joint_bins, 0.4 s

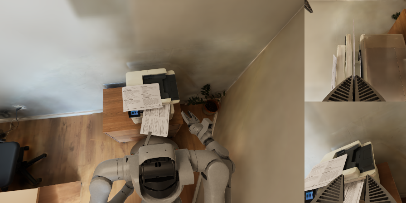R joints -123 6 39 -164 51 -40 22, 306 -232 430, 86 31 -41, 10 -88 -47, 44. L joints 100 20 28 -91 91 12 52, 230 25 234, 90 -43 0, 0 0 -100, 1. Camera -5 8 1465, 38 -2 -93, -10 -100 -2

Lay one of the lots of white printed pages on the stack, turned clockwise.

110 115 155 147 193 118 150 98 132 183 119 123 127 88 147 0
